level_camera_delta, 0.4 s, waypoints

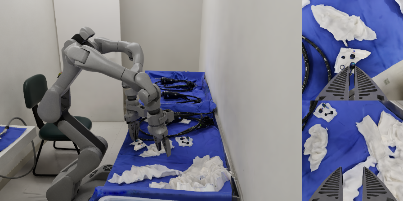R 64 719 1230, 20 96 17, 62 0 -78, 60. L -99 786 1498, 5 99 -9, -57 -5 -82, 14. Camera 835, 0 34 94, 100 0 0

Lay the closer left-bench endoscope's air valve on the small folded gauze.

R500500501500499500502 L502512498500500500494
